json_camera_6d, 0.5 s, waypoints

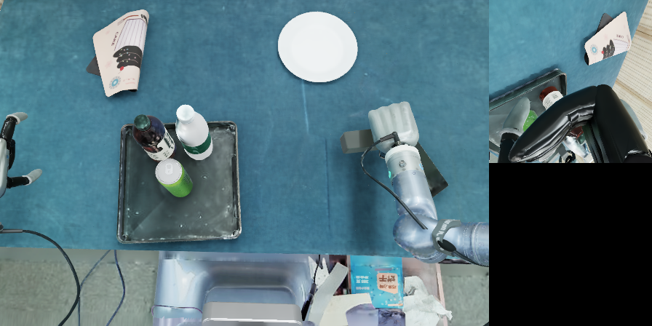R 303 -54 824, -16 27 95, -12 -96 26, 37, tips -32 95 113, -48 127 133, -49 80 93, -60 80 76, -71 82 58. L -411 -31 707, 44 -35 83, -2 -93 -37, 99, tips 21 64 142, 33 153 149, 41 67 105, 50 71 82, 66 73 70. Camera 866, -1 -26 -97
{"right": {"position": [0.303, -0.054, 0.824], "rotation": [-0.980, 0.073, -0.188, -0.120, -0.959, 0.256], "gripper": 0.037, "thumb": [-0.032, 0.095, 0.113], "index": [-0.048, 0.127, 0.133], "middle": [-0.049, 0.080, 0.093], "ring": [-0.060, 0.080, 0.076], "little": [-0.071, 0.082, 0.058]}, "left": {"position": [-0.411, -0.031, 0.707], "rotation": [-0.900, -0.146, 0.411, -0.021, -0.927, -0.375], "gripper": 0.099, "thumb": [0.021, 0.064, 0.142], "index": [0.033, 0.153, 0.149], "middle": [0.041, 0.067, 0.105], "ring": [0.050, 0.071, 0.082], "little": [0.066, 0.073, 0.070]}}

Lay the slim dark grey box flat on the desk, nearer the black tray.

{"right": {"position": [0.176, -0.098, 0.853], "rotation": [-0.983, 0.022, -0.180, -0.068, -0.964, 0.258], "gripper": 0.000, "thumb": [-0.032, 0.095, 0.113], "index": [-0.048, 0.127, 0.133], "middle": [-0.049, 0.080, 0.093], "ring": [-0.060, 0.080, 0.076], "little": [-0.071, 0.082, 0.058]}, "left": {"position": [-0.411, -0.031, 0.707], "rotation": [-0.900, -0.146, 0.411, -0.021, -0.927, -0.375], "gripper": 0.099, "thumb": [0.021, 0.064, 0.142], "index": [0.033, 0.153, 0.149], "middle": [0.041, 0.067, 0.105], "ring": [0.050, 0.071, 0.082], "little": [0.066, 0.073, 0.070]}}
